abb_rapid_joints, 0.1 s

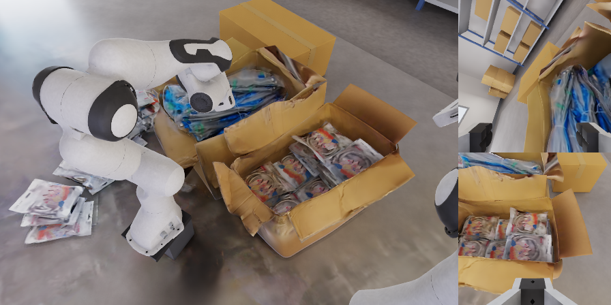R joints 21 5 -21 -106 32 117 -37, 618 -305 614, 17 44 -88, 93 -37 0, 0. L joints 5 -28 -1 -153 135 161 -33, 465 396 569, 89 29 -34, -17 -50 -85, 75. Camera -297 -109 1257, 52 34 -78, 54 -84 0
T_ROB_R: MoveAbsJ [21.1,5.2,-21.5,-105.6,31.8,117.4,-36.7], vmax, fine, tool0;
T_ROB_R: g_MoveTo 0.0;
T_ROB_L: MoveAbsJ [4.8,-28.1,-1.4,-153.1,135.3,160.8,-32.7], vmax, fine, tool0;
T_ROB_L: g_MoveTo 75.4;

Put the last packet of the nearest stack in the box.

T_ROB_L: MoveAbsJ [10.3,-30.1,0.0,-157.7,132.5,156.9,-29.3], vmax, fine, tool0;
T_ROB_L: g_MoveTo 77.9;
